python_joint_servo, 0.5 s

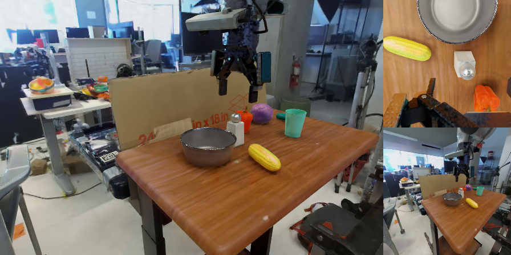R joints 3 23 2 -113 -1 135 93, 613 46 114, 0 1 -100, 100 3 0, 88. Camera 243 430 242, 77 -53 -35, -57 -82 -1
arm.servo_j([0.045, 0.393, 0.031, -1.965, -0.021, 2.361, 1.622])
arm.gripper.move(0.088)

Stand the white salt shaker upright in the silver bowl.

arm.servo_j([0.041, 0.403, 0.031, -1.953, -0.019, 2.352, 1.618])
